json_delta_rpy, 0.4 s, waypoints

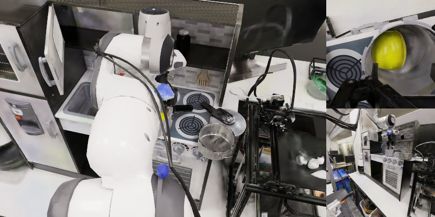R 685 81 613, -3 0 -100, 30 95 -1, 75. Camera 51 -51 1294, 68 12 -73, 17 -99 0

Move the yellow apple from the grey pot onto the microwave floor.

{"arm": {"position": {"x": -13.8, "y": 1.2, "z": -40.1}, "rotation": {"roll": 0.0, "pitch": -1.3, "yaw": -2.0}}}
